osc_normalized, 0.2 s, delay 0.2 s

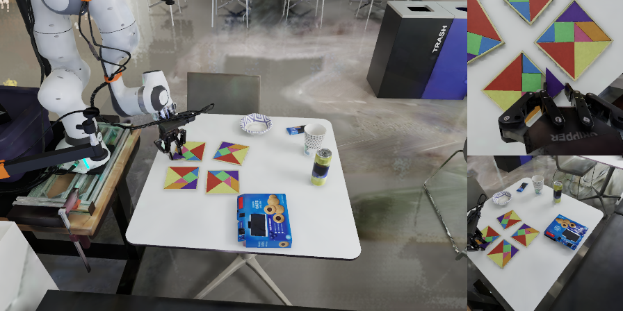R 329 40 30, 19 -20 -96, -70 -71 1, 41. Camera 650 -979 920, -6 76 -65, 100 8 0

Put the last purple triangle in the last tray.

[0.000, 0.000, 0.000, 0.000, 0.000, 0.000, 0.14]
